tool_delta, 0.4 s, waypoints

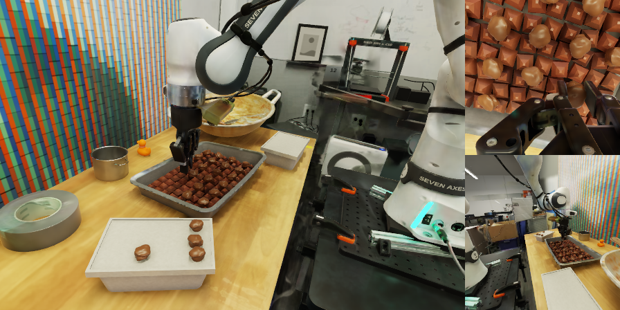R -90 338 614, 2 100 -1, -25 -1 -97, 21. Camera 414, 4 43 90, 100 -9 0

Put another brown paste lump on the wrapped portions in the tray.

R489498526500496502499
